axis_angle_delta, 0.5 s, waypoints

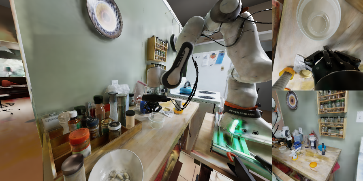R 414 237 13, -2 -1 -100, 88 47 -3, 5. Camera 109 742 316, 67 -72 -19, -73 -68 1

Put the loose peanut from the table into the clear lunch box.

position: -0.2 0.2 3.7; rotation: -0.07 -0.02 -1.00 0.5; gripper: 0.0
